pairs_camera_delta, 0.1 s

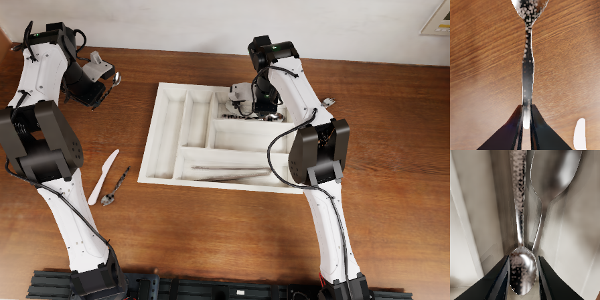R 110 -117 889, 0 37 93, 8 -93 37, 28. L -366 -135 845, 0 32 95, 88 45 -15, 8. Camera 794, 2 -45 -90

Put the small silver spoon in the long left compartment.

R: position x=+10 y=-2 z=-43 rotation rx=-0.3 ry=+1.6 rz=+5.6 grip=+8 | L: position x=+39 y=+5 z=-19 rotation rx=+0.5 ry=-3.2 rz=-5.1 grip=-8
